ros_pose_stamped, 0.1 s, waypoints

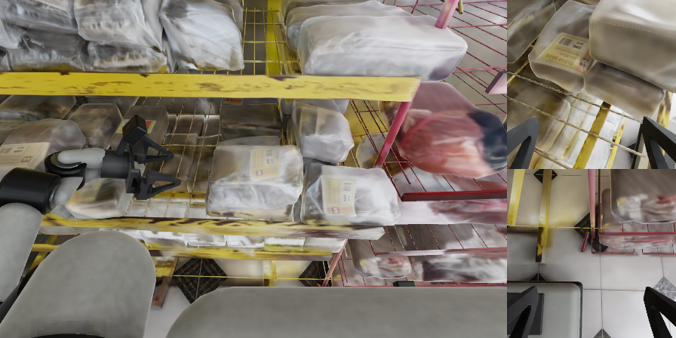R 236 -281 -216, 62 0 -79, 1 -100 0, 89. L 447 244 100, 34 -82 -46, -92 -38 0, 86. Base. Camera 64 61 505, 69 0 -73, 0 -100 0
right_pose: {position: {x: 0.2364, y: -0.2813, z: -0.2160}, orientation: {x: 0.945, y: 0.003, z: 0.326, w: 0.001}}
right_gripper: {position: 0.0891}
left_pose: {position: {x: 0.4469, y: 0.2440, z: 0.0999}, orientation: {x: 0.710, y: -0.474, z: 0.432, w: 0.291}}
left_gripper: {position: 0.0857}
base: {forward: 0.0000, left: 0.0000, turn_left: 0.000}

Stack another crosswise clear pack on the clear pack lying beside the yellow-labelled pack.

right_pose: {position: {x: 0.2367, y: -0.2813, z: -0.2159}, orientation: {x: 0.944, y: 0.004, z: 0.329, w: 0.001}}
left_pose: {position: {x: 0.4780, y: 0.2290, z: 0.0930}, orientation: {x: 0.680, y: -0.527, z: 0.401, w: 0.314}}
left_gripper: {position: 0.0874}
base: {forward: 0.0001, left: 0.0000, turn_left: 0.001}
